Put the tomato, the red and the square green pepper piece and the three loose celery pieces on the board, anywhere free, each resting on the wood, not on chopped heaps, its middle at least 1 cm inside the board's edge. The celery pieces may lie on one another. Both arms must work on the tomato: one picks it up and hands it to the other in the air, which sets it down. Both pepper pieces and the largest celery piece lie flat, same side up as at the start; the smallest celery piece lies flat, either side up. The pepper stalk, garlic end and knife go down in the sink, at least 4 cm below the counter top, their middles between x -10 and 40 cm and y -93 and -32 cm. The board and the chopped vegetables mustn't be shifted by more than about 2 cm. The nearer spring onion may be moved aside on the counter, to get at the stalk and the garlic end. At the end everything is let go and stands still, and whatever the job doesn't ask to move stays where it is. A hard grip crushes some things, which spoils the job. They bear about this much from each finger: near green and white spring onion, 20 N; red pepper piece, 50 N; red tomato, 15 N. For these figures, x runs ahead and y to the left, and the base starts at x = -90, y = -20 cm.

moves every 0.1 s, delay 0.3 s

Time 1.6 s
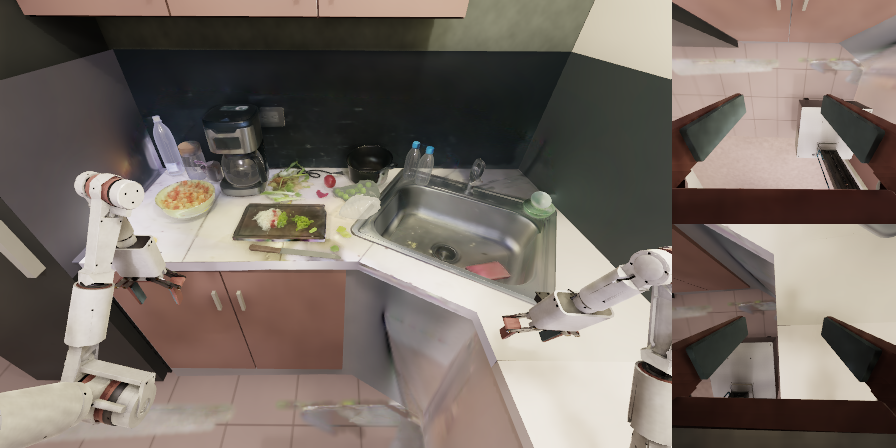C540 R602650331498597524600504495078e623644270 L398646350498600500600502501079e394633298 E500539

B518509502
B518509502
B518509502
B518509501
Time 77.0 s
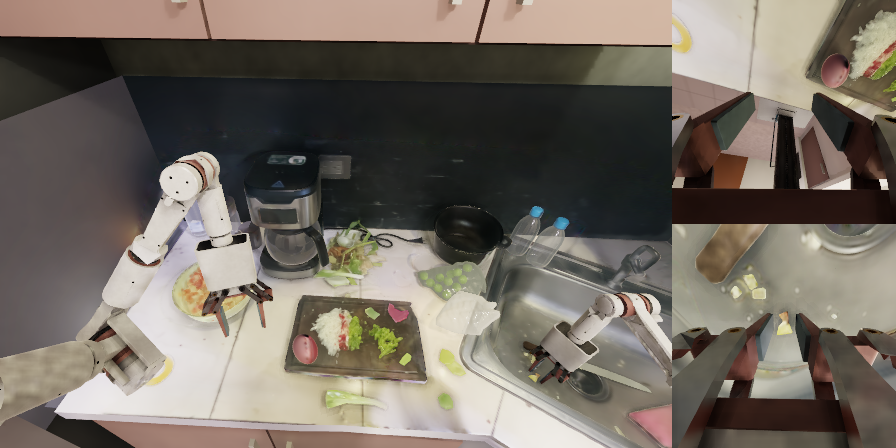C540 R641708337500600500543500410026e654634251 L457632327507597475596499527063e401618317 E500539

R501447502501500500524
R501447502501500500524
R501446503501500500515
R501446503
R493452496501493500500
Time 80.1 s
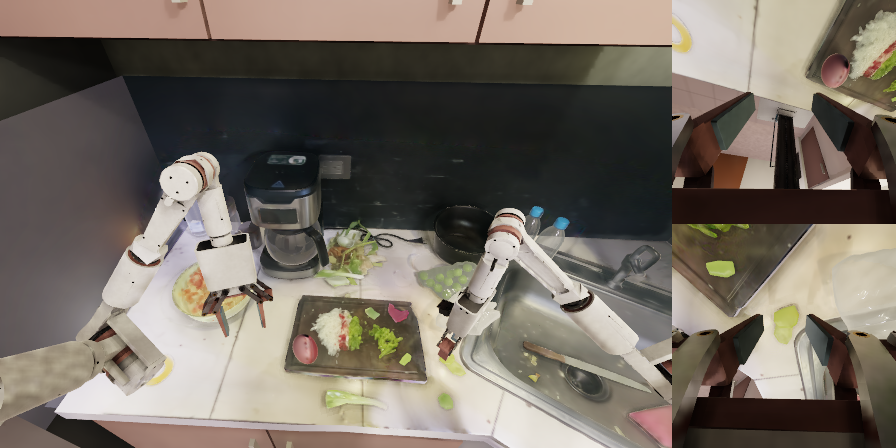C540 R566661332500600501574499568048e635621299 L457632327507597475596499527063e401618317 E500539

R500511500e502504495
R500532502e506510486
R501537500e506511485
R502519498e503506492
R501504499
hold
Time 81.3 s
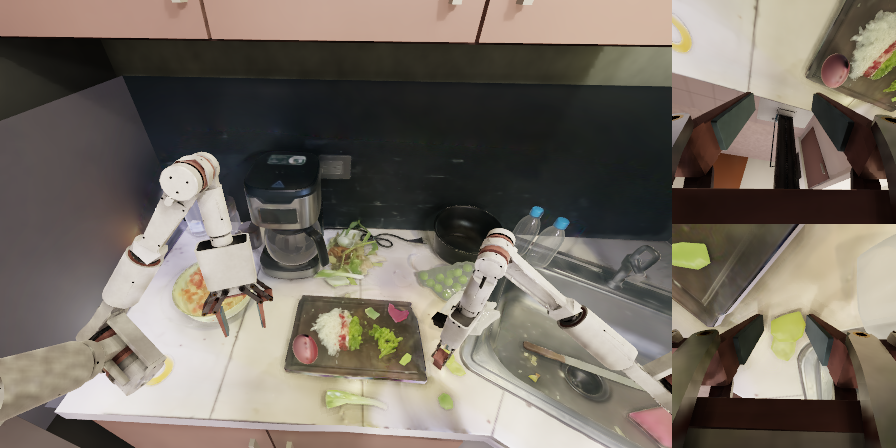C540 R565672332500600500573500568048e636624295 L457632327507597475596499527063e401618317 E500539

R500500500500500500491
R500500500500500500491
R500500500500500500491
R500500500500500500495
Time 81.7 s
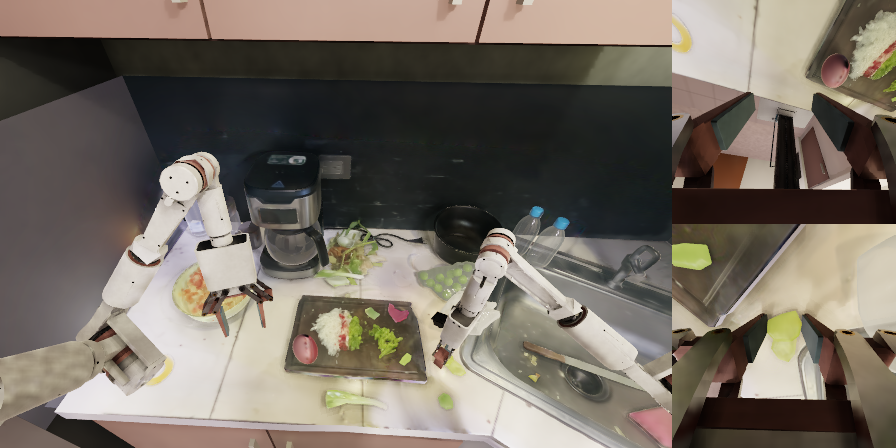C540 R565672332500600500573500568038e636624295 L457632327507597475596499527063e401618317 E500539

R500500500500500500495
R500500500500500500495
R500500500500500500505
hold
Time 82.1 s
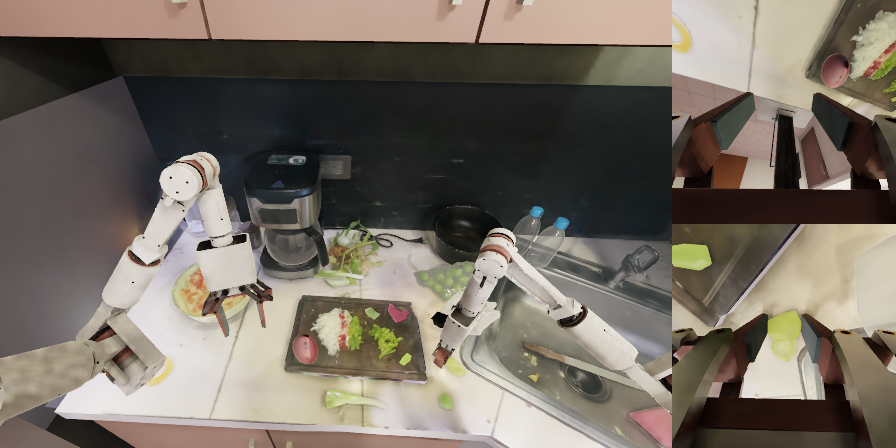C540 R565672332500600500573500568037e636624296 L457632327507597475596499527063e401618317 E500539

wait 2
R500478500
R500456500
R489456501501507500500
R479462500501515501500e462502518
R470467499500516501500e451507516
R463472497500517501500
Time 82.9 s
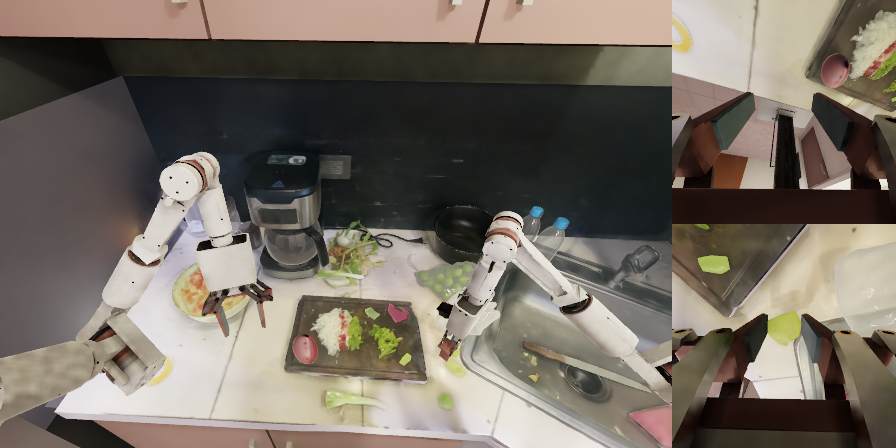C540 R566661332501600500575499566037e633621300 L457632327507597475596499527063e401618317 E500539

R461474497500516501500
R462475497500516501500
R478486498501509501500e468501505
R493497499e488504499
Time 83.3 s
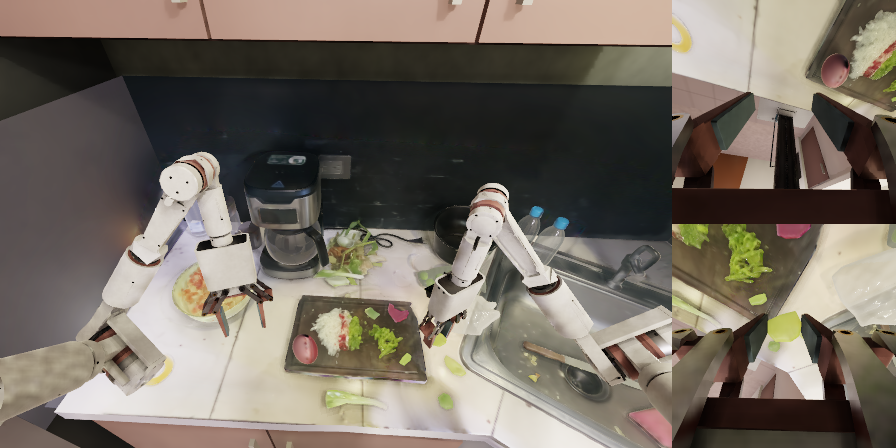C540 R553647331500600500590500544037e616622307 L457632327507597475596499527063e401618317 E500539

hold
hold
hold
R473516500498502500500e483504499
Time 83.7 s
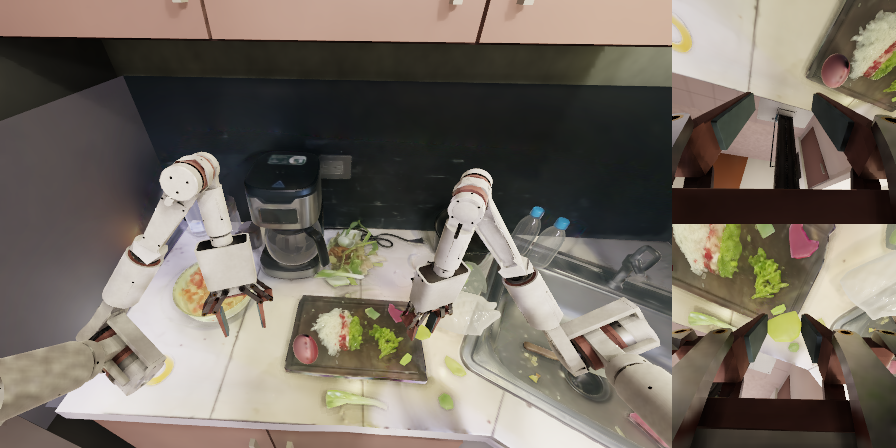C540 R545642331499600501594500533037e603621310 L457632327507597475596499527063e401618317 E500539

R415552497497507501500e448514492
R381577487499509500500e424519482
R407563480501505498500e437513482
R461526487e472505491
R493504496
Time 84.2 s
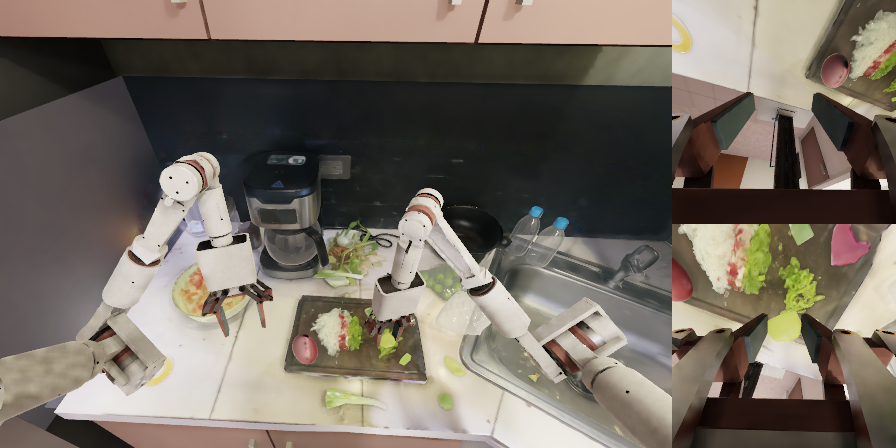C540 R522656332498600500597502525037e592624309 L457632327507597475596499527063e401618317 E500539

hold
hold
hold
R500500500500501500514
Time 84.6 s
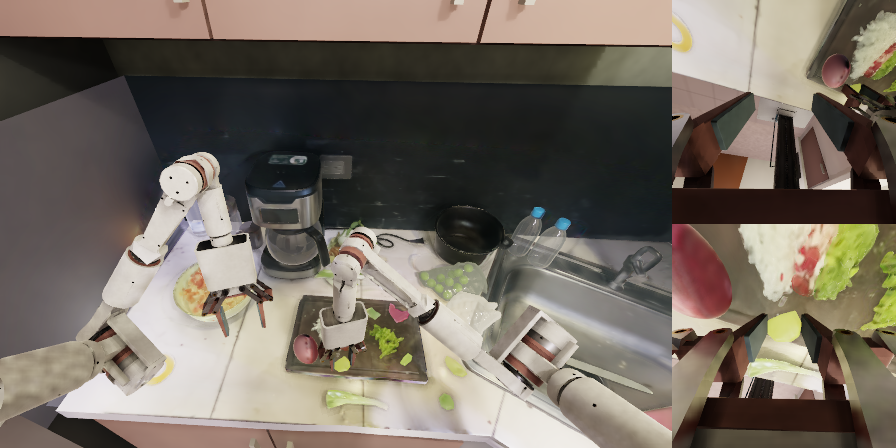C540 R504668327500600500597500523037e578627305 L457632327507597475596499527063e401618317 E500539

R500500500500500500513
R500500500500500500509
hold
hold
hold
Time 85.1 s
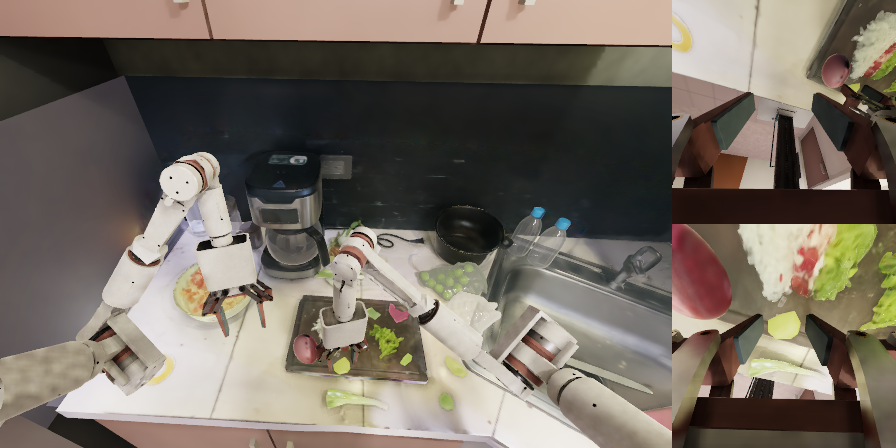C540 R504668327500600500597500523048e578627305 L457632327507597475596499527063e401618317 E500539

R500488500
R500476500
R507471502500492501500
R515470501500484501500
R523473502501484500500e510494507
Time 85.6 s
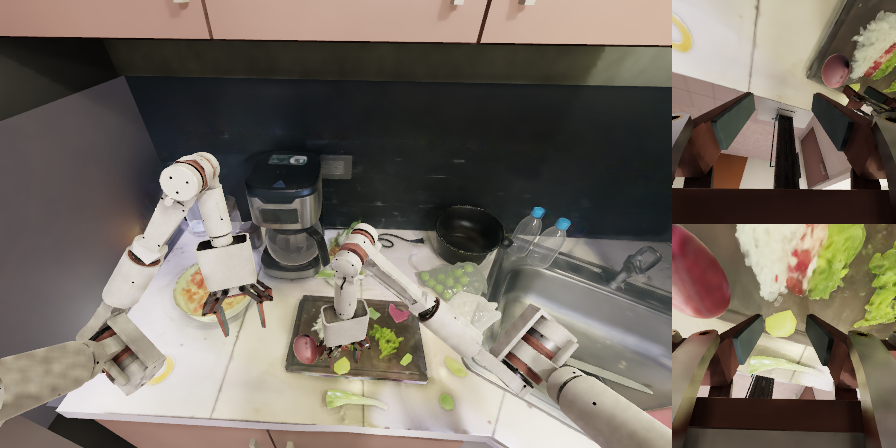C540 R505665327500600500598500522049e578626306 L457632327507597475596499527063e401618317 E500539

R527477503501484500500e513497504
R515488502500491500500
R504497502
hold
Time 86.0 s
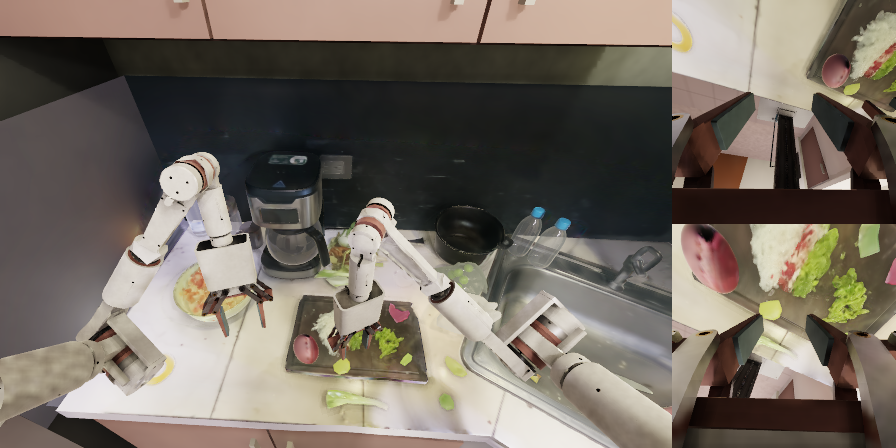C540 R512653327500600500590500544049e580622310 L457632327507597475596499527063e401618317 E500539

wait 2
R504502502500499501500e505501500
R515505506500495501500e519502501
R530509510501490500500e535501502
R544512512501486500500e550501501
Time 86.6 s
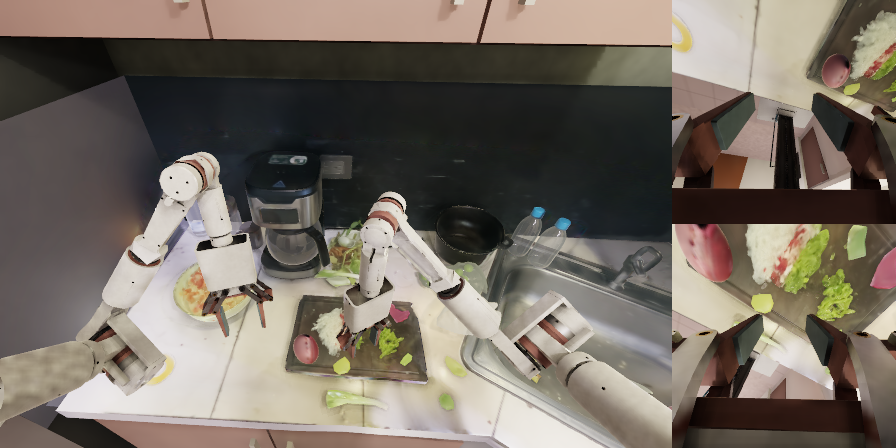C540 R515651328500600500588500548049e584622310 L457632327507597475596499527063e401618317 E500539

R554514511501483500500e560499498
R560514509501481499500e567497494
R563513504500481499500e568494489
R563512499500482499500e567493484
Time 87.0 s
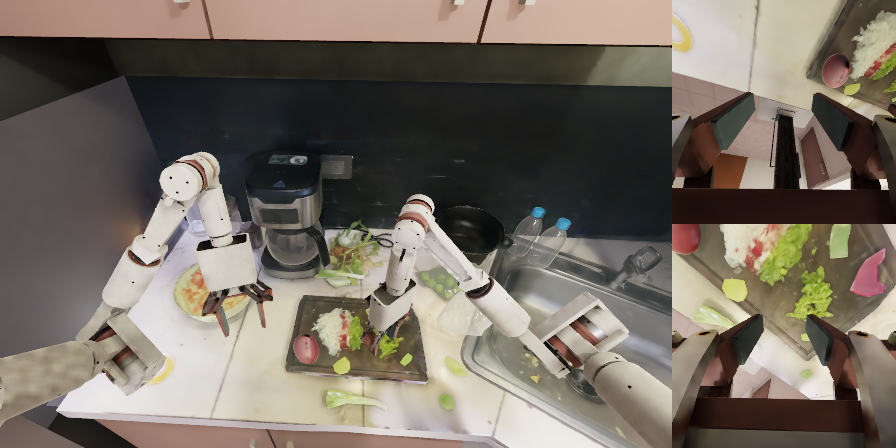C540 R529654331498600501577501564049e599622310 L457632327507597475596499527063e401618317 E500539

R558511495500483499500e561491481
R549508491499485499500e551491482
R537505491499489499500e537492484
R522503495499494499500e522495490
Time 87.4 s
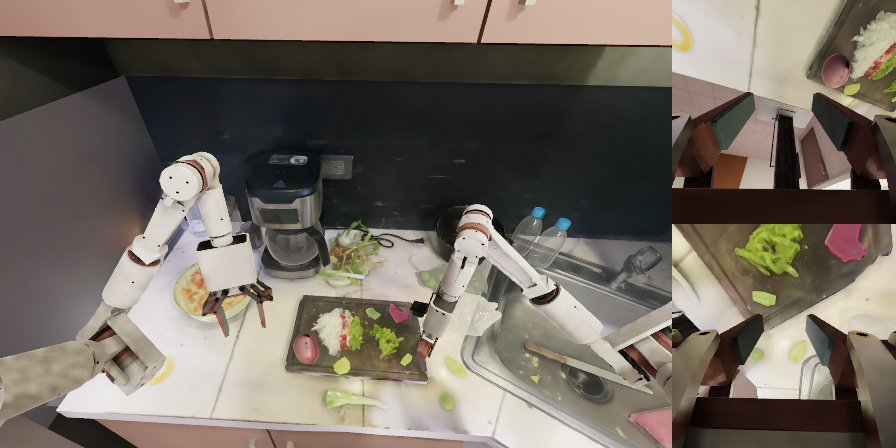C540 R554660332498600501554500584049e626620305 L457632327507597475596500527063e401618317 E500539

R509502499e508498496
R502501500
hold
hold
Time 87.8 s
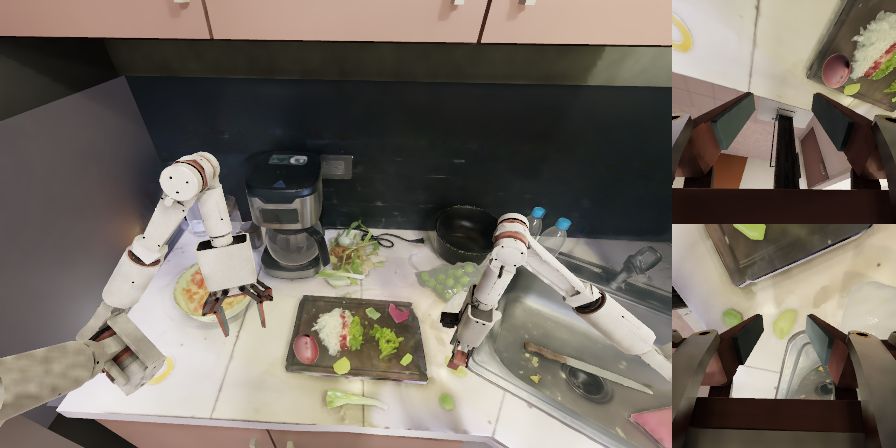C540 R567662328500600499541501591049e641617299 L457632327507597475596500527063e401618317 E500539

hold
R501508500500498500500e503502496
R502523498500493500500e508506489
R503526497500493500500e508507488
R503513497e505504493
R501503499
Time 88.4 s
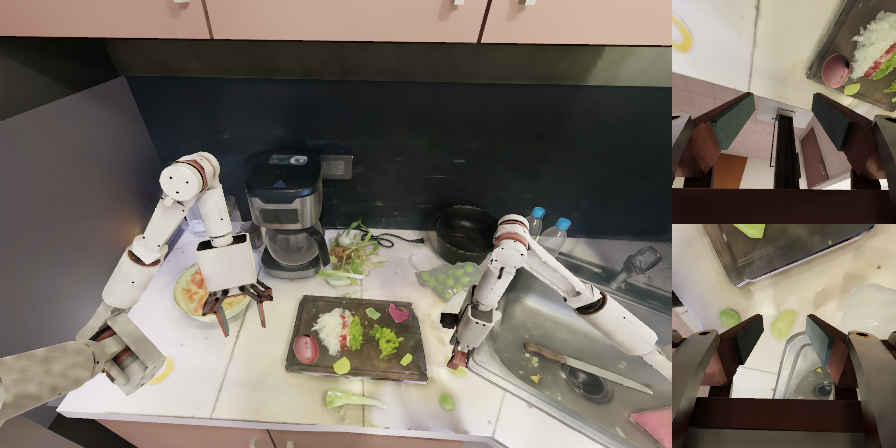C540 R567664329499600500537500593049e642617299 L457632327507597475596500527063e401618317 E500539

hold
hold
hold
R500503500e501501498
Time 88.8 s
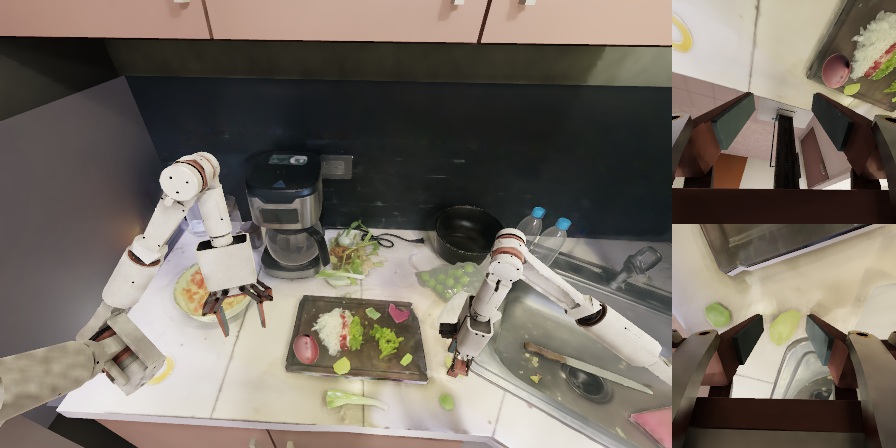C540 R568670328499600500533500594049e643619296 L457632327507597475596500527063e401618317 E500539

R500509500e502503496
R500511500e502503495
R501506499e501502497
hold
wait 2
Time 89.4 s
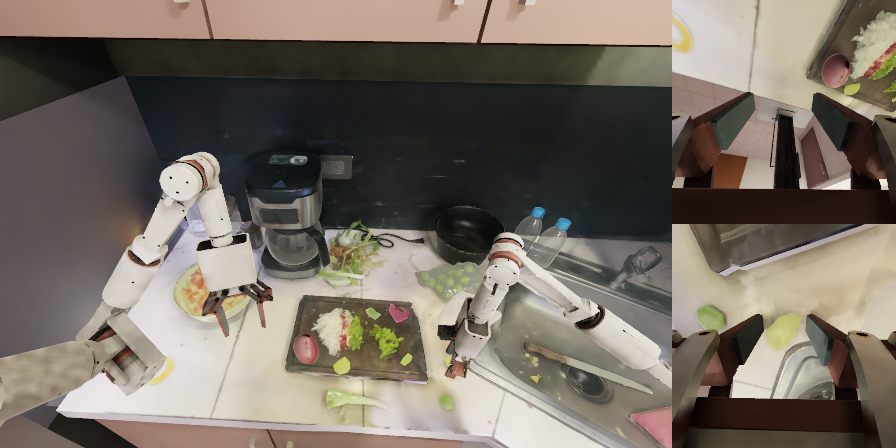C540 R568672328499600500533500594049e643619295 L457632327507597475596500527063e401618317 E500539

hold
R500500500500500500495
R500500500500500500495
R500500500500500500492
R500500500500500500492
R500500500500500500492
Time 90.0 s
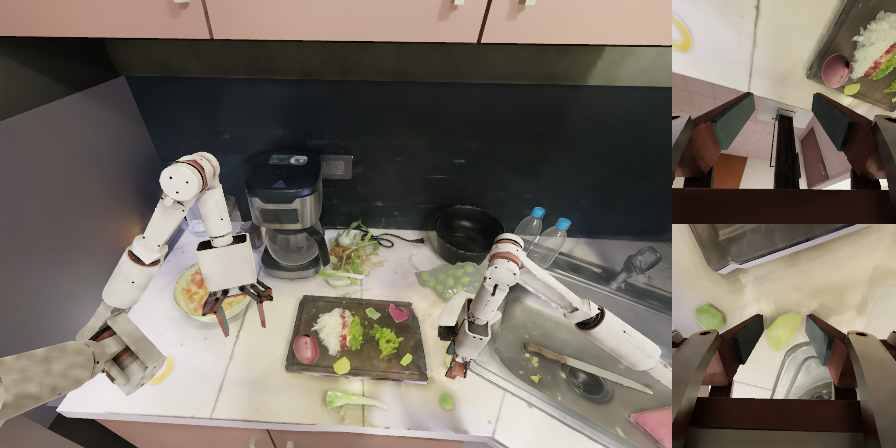C540 R568672328499600500533500594047e644620295 L457632327507597475596500527063e401618317 E500539

R500500500500500500492
R500501500500500500492
R500501500500500500492
R500500500500500500492
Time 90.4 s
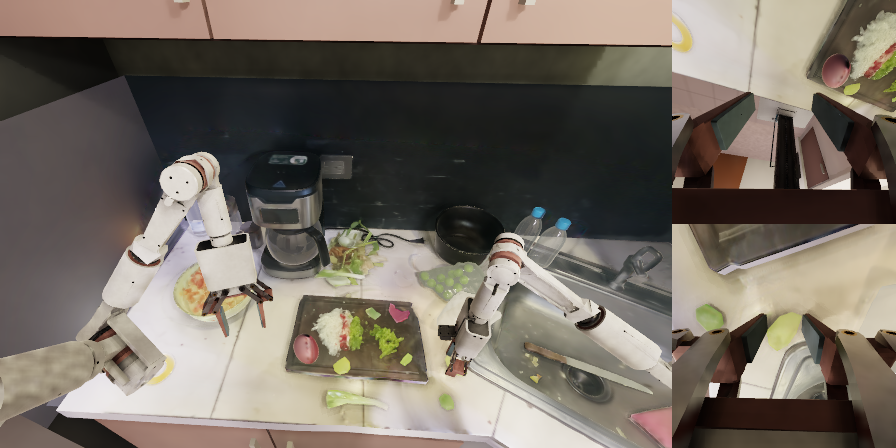C540 R568672328499600500533500594039e644620295 L457632327507597475596500527063e401618317 E500539

R500500500500500500495
R500501499500500500492
R500500499500500500492
R500501499500499500492
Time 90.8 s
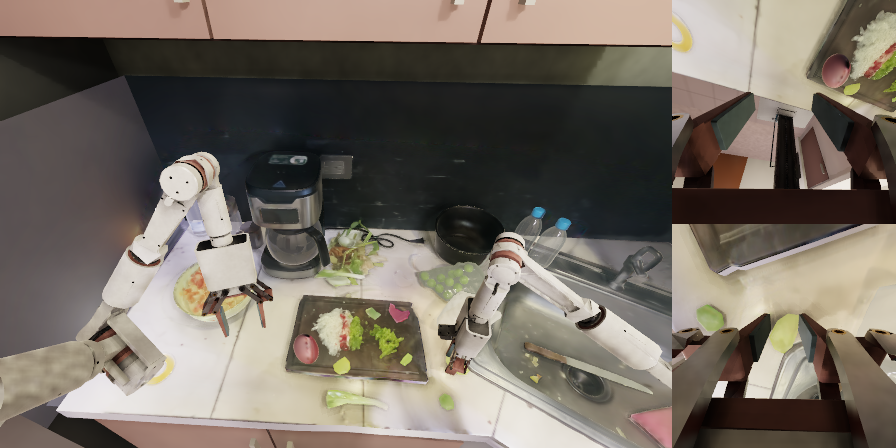C540 R568672328499600501533500594032e644619295 L457632327507597475596500527063e401618317 E500539

R500501500500500500492
R501501500500500500495
R501501499500500499495
R500501500500500499506
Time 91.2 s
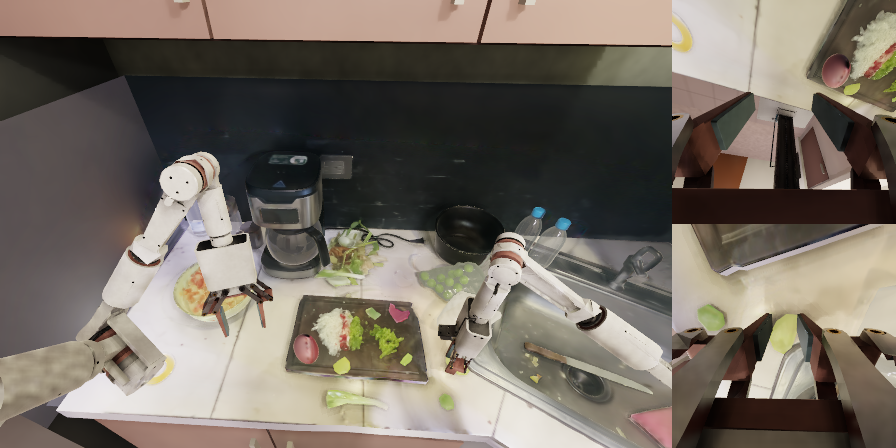C540 R568672328499600501533500594028e644619295 L457632327507597475596500527063e401618317 E500539

hold
hold
hold
R500479499
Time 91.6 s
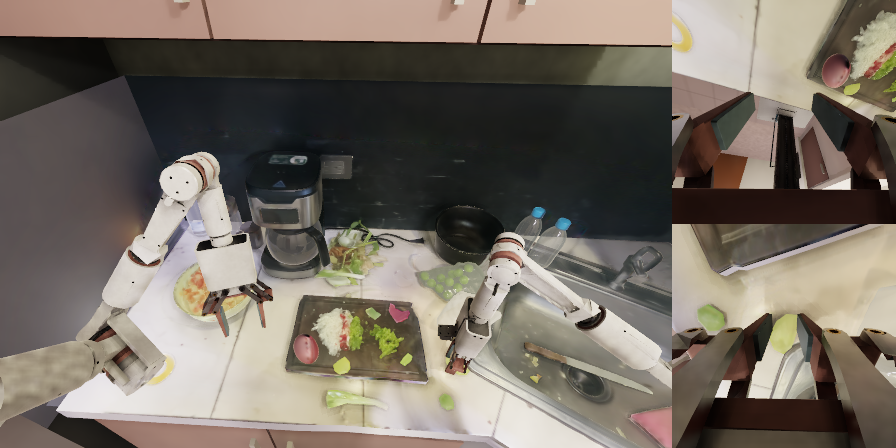C540 R568672328499600501533500594028e643619295 L457632327507597475596500527063e401618317 E500539

R500457499
R489454503501504501500
R479461504501507500500e462505520
R470467503501503500500e451510519
R462472501
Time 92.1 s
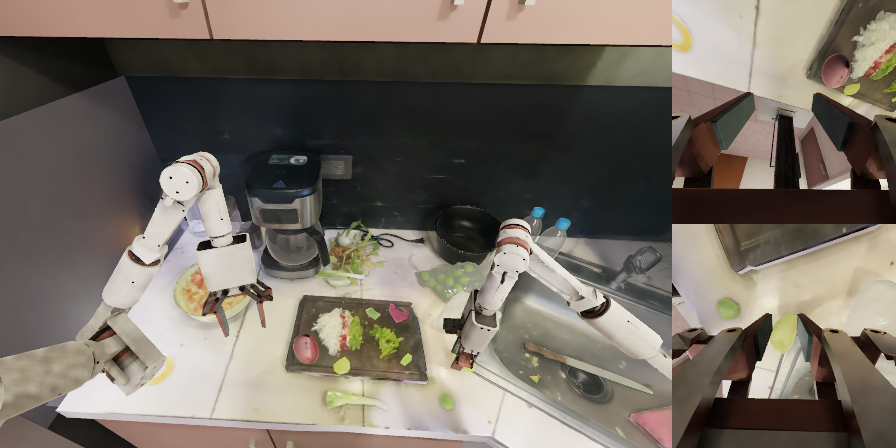C540 R568662327500600499535500594028e641617299 L457632327507597475596500527063e401618317 E500539

R462474501
R462475502
R478486501e468503507
R494497500e485508498
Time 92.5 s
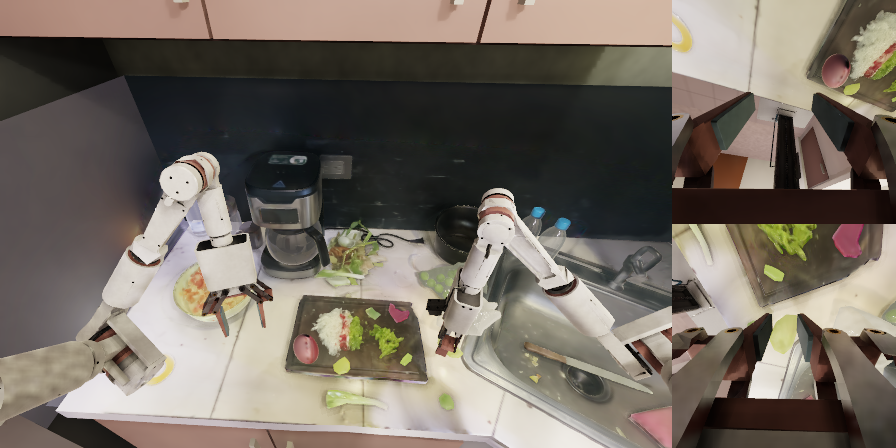C540 R556648328500600500539500592028e624618308 L457632327507597475596499527063e401618317 E500539

R498501499
hold
hold
hold
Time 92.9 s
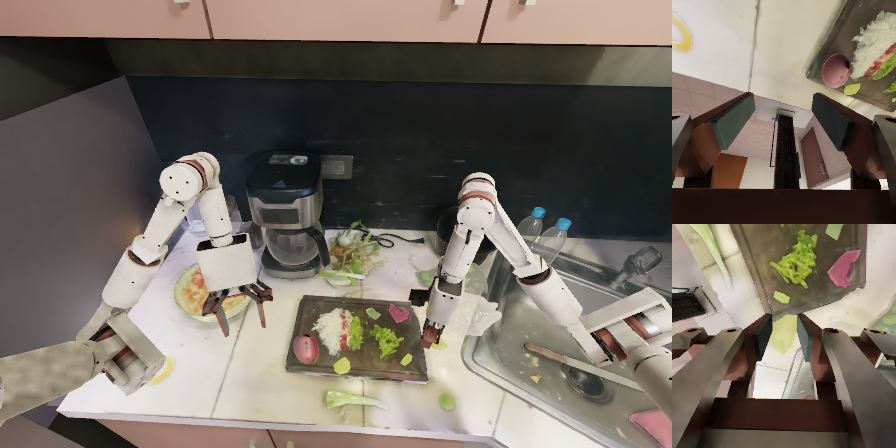C540 R548643329500600501539499592028e613617312 L457632327507597475596499527063e401618317 E500539

R500494500500500500523
R500488500500500500523
R499492501500500500516e490502500
R499498501e493505498
hold
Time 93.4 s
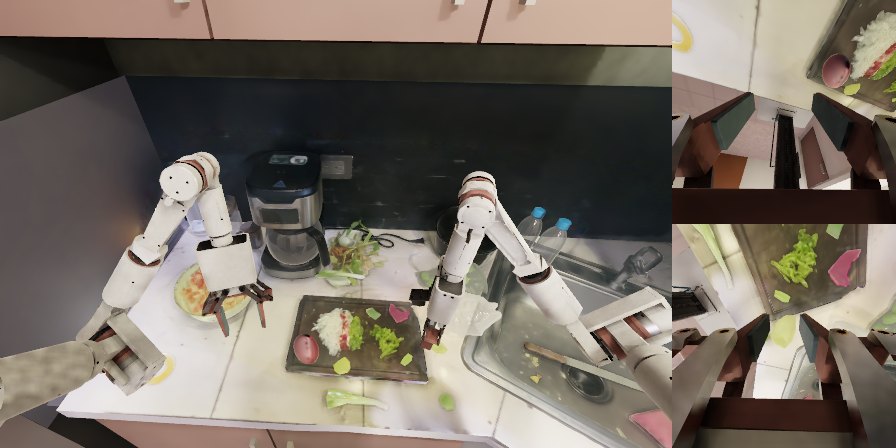C540 R548642329500600500539500592041e613617313 L457632327507597475596499527063e401618317 E500539

hold
hold
R511514501500500501500e517508490
R538545502500497501500e553521467
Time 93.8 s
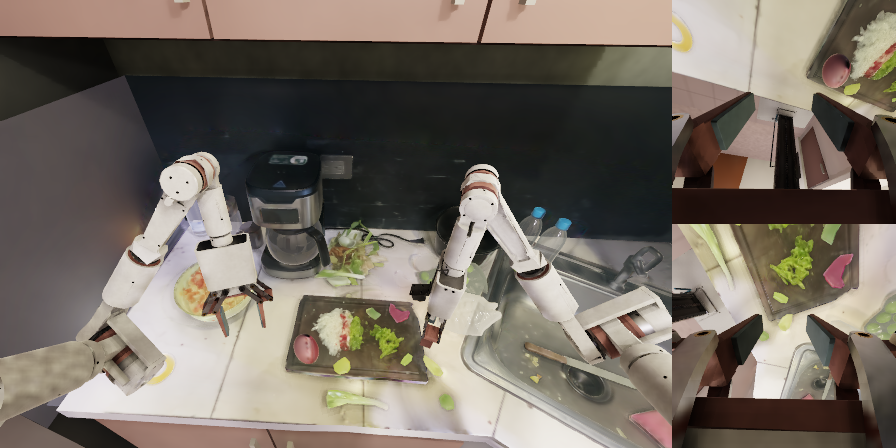C540 R548639329500600501539499592050e612617312 L457632327507597475596499527063e401618317 E500539

R562567497499495500500e577525448
R556555492499497499500e563516453
R528524494e527505478
R507505498
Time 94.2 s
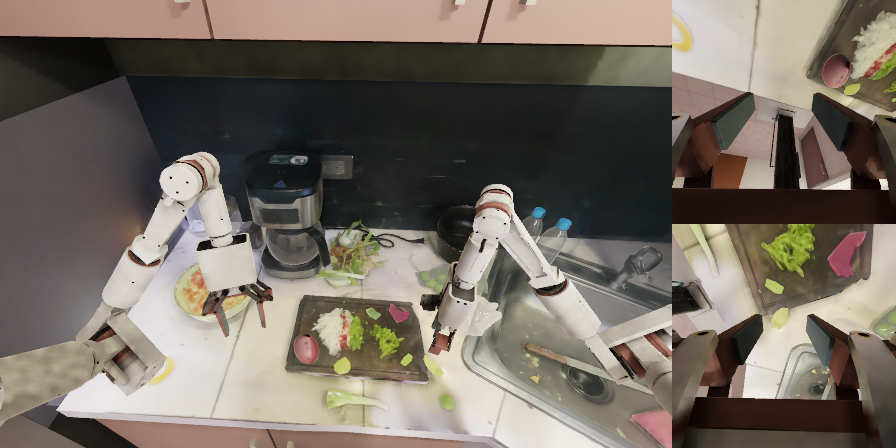C540 R558652330498600501535500594050e622621305 L457632327507597475596499527063e401618317 E500539

hold
hold
hold
R495503499499499503500e502503496
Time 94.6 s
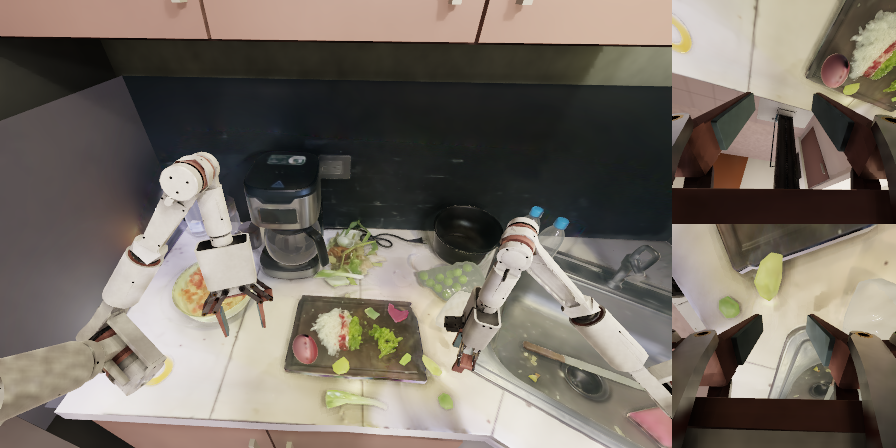C540 R569663327500600500533500594050e637626293 L457632327507597475596499527063e401618317 E500539

R486509497499496512500e511509481
R479513494501494520500e523514464
R481511494503494522500e527514455
R486506497504496519500e524511457
R493503498503499512500e516506471
R499502499501500505500e507502488
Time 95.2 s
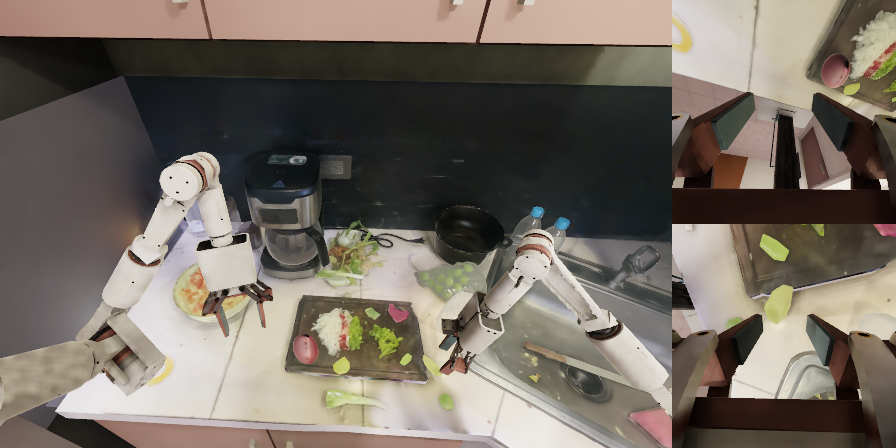C540 R561665327477597502525504597050e642629285 L457632327507597475596499527063e401618317 E500539

hold
hold
hold
hold
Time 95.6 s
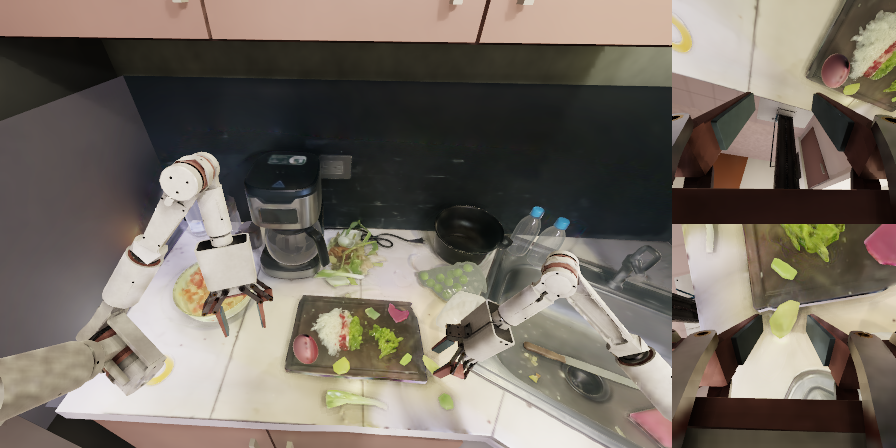C540 R558666327463593505522504597050e648631274 L457632327507597475596499527063e401618317 E500539

R499504499499499500500e499501500
R497512498497498501500e498503497
R497513498496499502500e498504496
R499507498e499502497
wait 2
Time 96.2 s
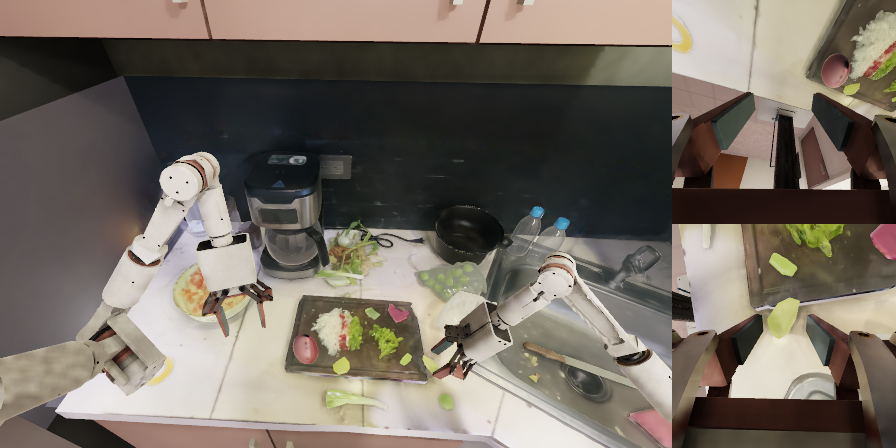C540 R558669327462592502521506598050e648632273 L457632327507597475596499527063e401618317 E500539

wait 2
R499500499500499500495
R499500499500500500495
R499501500500500500492
R499500500500500500492
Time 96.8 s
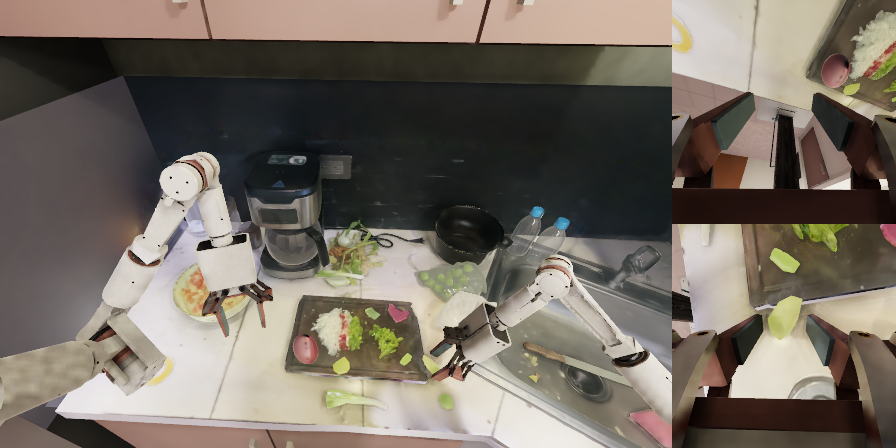C540 R558670326461592501520508598049e647632273 L457632327507597475596499527063e401618317 E500539

R500500500500500500492
R500500500500500500492
R500500500500500500492
R500500500500500500492
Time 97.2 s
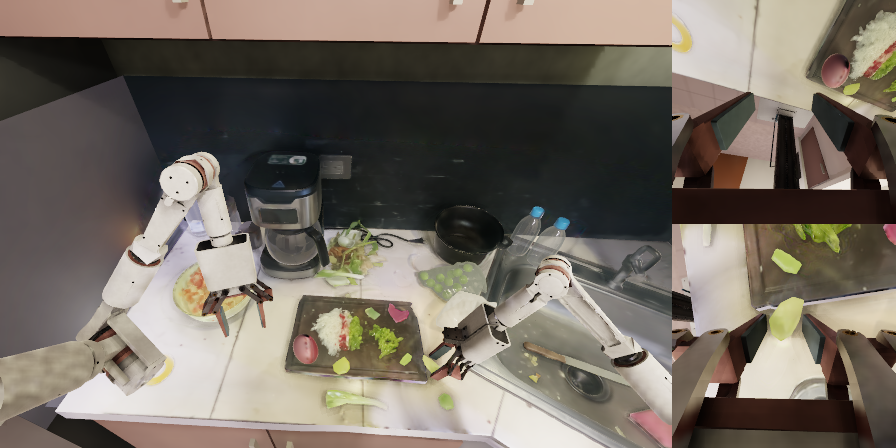C540 R557670326461592500520508598039e647632273 L457632327507597475596499527063e401618317 E500539

R500500499500500500492
R500500500500500500492
R500500500500500500492
R500500500500500500495
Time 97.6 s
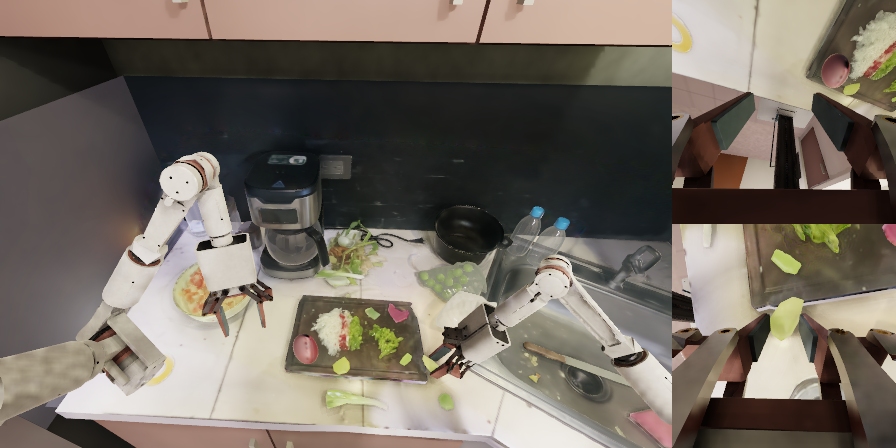C540 R557670326461592500521508597033e647632273 L457632327507597475596499527063e401618317 E500539

R500501500500500500506
R500501500500500500506
hold
R501490499500499499500
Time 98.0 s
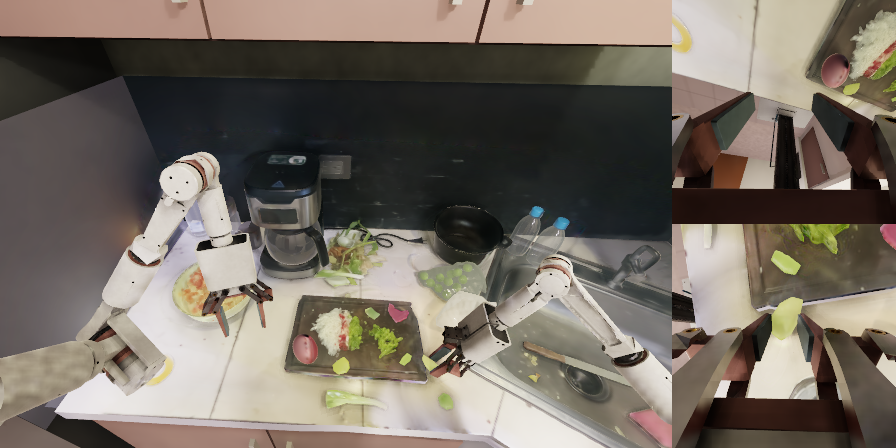C540 R557670326461592501521508597029e647632273 L457632327507597475596499527063e401618317 E500539

R503479499500499497500
R492473501501497492506
R479470503502495487506
R478480503502496491500
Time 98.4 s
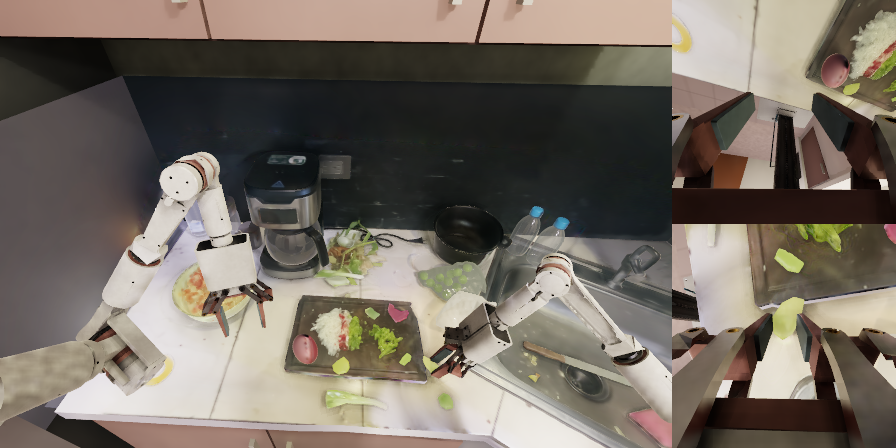C540 R558668325462593499520509598027e646632276 L457632327507597475596499527063e401618317 E500539

R482492503502498496506
R486497501501499496500
R486497501500498496506
R486497501500498496500
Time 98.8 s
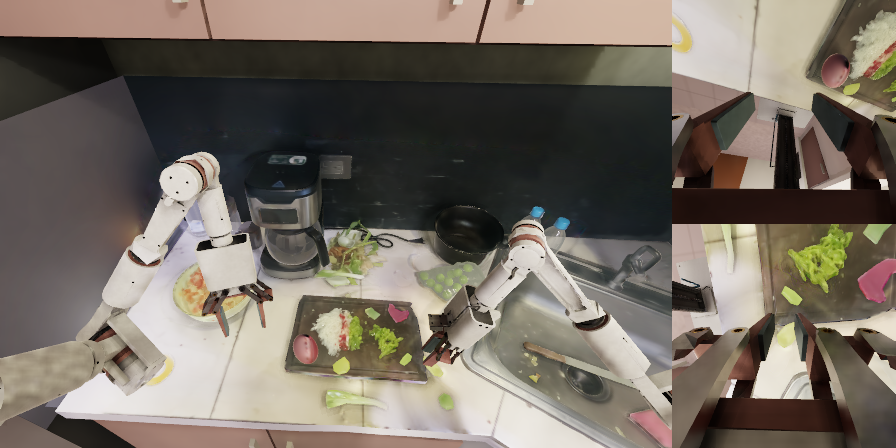C540 R551658326475597500516505599022e634628292 L456632327507597475596499527063e401618317 E500539

R486497501501498496506
R486497501501498496500e474502510
R490498501500499497506e478505504
R488500500500499498500
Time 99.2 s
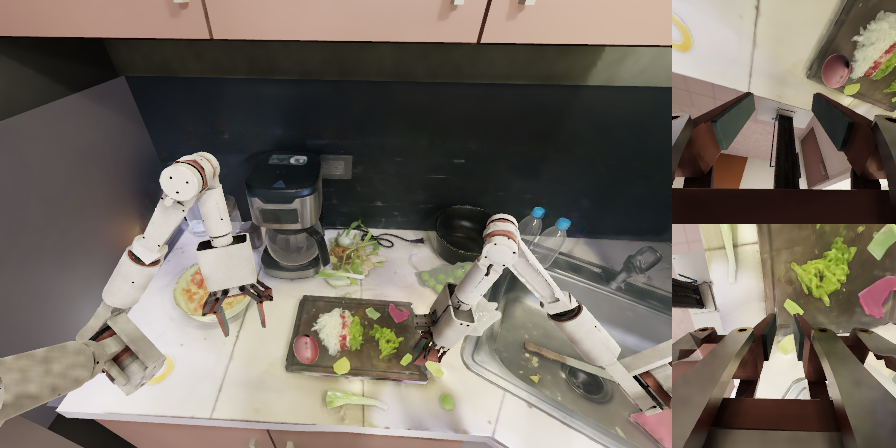C540 R545657326481598499514503599018e627627298 L457632327507597475596499527063e401618317 E500539

R487501500500499497506
R486500500500499497500
R486500501501499497506
R486501501501499497500e475503503
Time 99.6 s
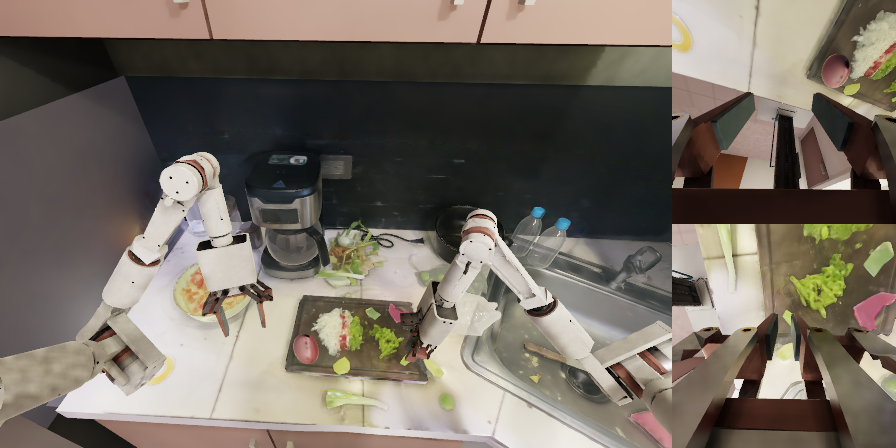C540 R540657327486599500513502599014e618627302 L457632327507597475596499527063e401618317 E500539

R486501500500499496506e473504502
R484500499500499497500
R487500500500498497506
R488501501
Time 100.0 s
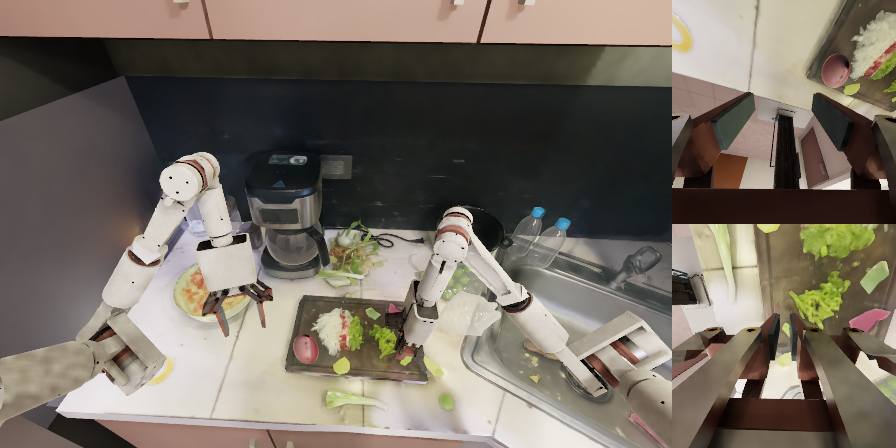C540 R535657328492600501512500599011e609626305 L457632327507597475596499527063e401618317 E500539

R488503501500500498506e481504498
R490503500e481506496
R488503499500499499506
R490503500
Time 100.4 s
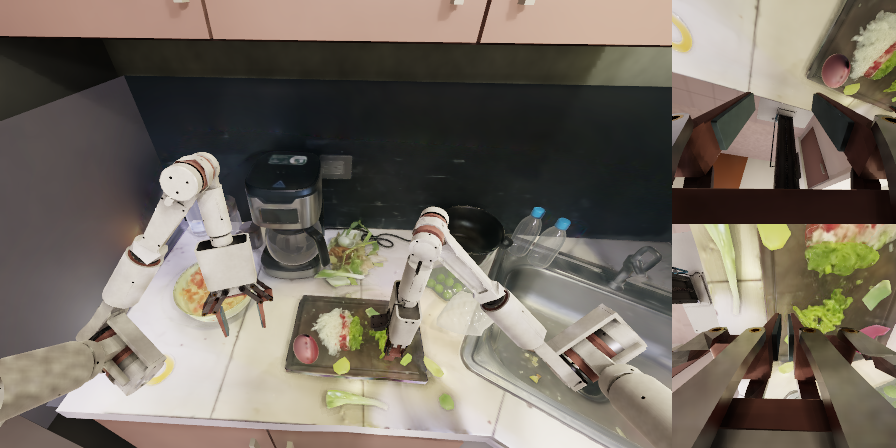C540 R529658328496600500510500599007e601626307 L457632327507597475596499527063e401618317 E500539

R492502500500499499506
R493502500
R494502500500500499506e486505495
R495502500e485506494
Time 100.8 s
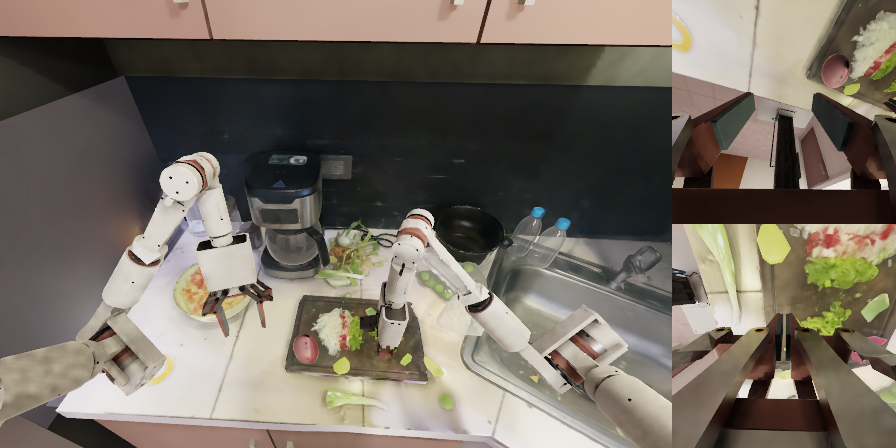C540 R525659328498600500509500600003e595627307 L457632327507597475596499527063e401618317 E500539

R495501499500500499506
R497502500
R497503500
R498504500
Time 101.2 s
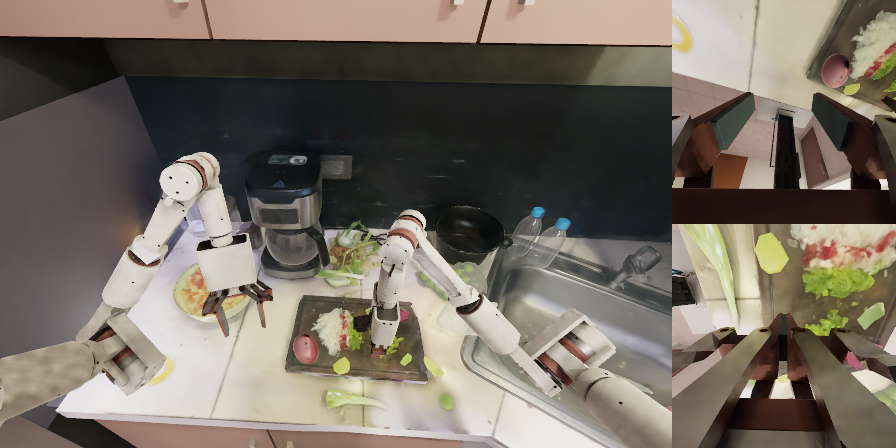C540 R523660328499600501509499600000e591628306 L457632327507597475596499527063e401618317 E500539

R498504500e495506493
R498503500e494507493
R497503499
R498503500
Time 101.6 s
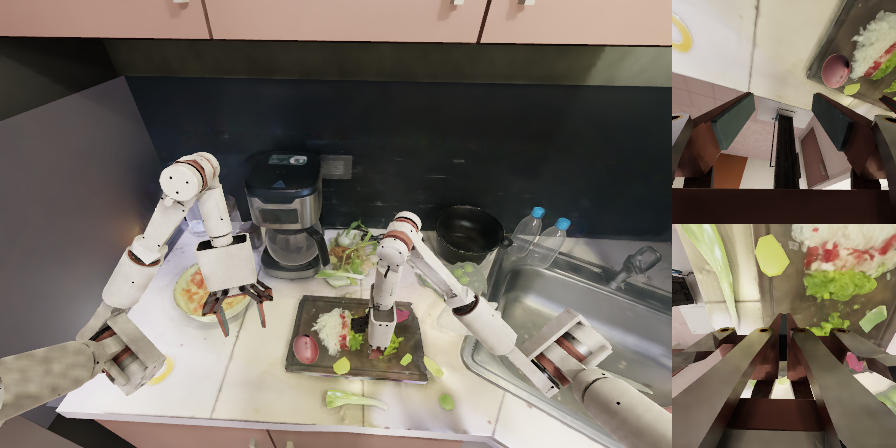C540 R522661329500600501509499600000e590628305 L457632327507597475596499527063e401618317 E500539

R499502500
R499502500
R498502500
R499502499e496505495
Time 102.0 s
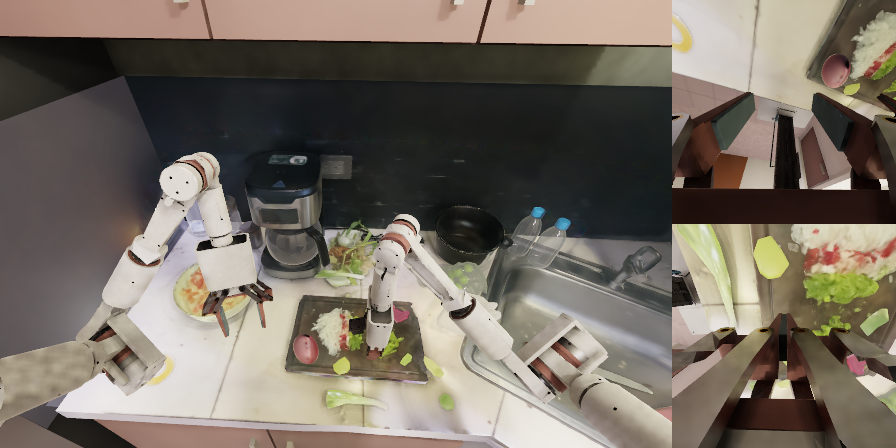C540 R521662329500600501509499600000e588630304 L457632327507597475596499527063e401618317 E500539

R499502500e496505494
R498502499
R499502500
R499502500
